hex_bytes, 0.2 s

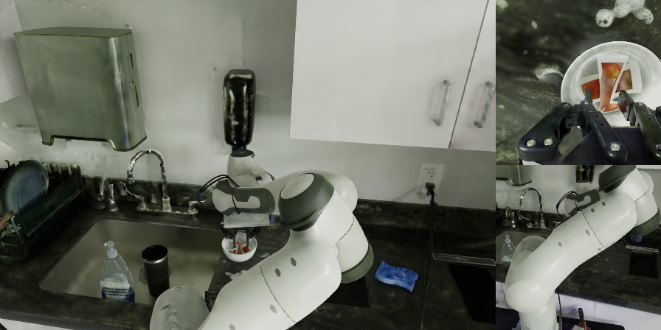R -23 795 993, -2 100 4, -100 -1 -8, 40. Camera 835, 0 45 89, 100 0 0

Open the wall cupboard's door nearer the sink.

8018017FB8008008008C2
